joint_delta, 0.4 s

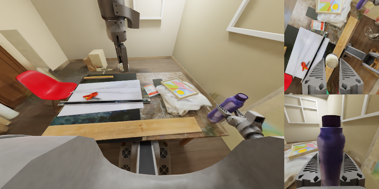R joints -101 6 52 -117 13 -15 34, 250 -596 206, 93 -26 -26, -27 -96 0, 103. L joints -86 16 138 -94 -93 69 -57, 292 126 511, 0 0 -100, -87 -50 0, 61. Base. Head 0 45. Camera -113 26 708, 70 0 -71, 1 -100 0

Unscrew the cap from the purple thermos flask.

R508499498542490531504460 L500500500500500500500459 B500500500
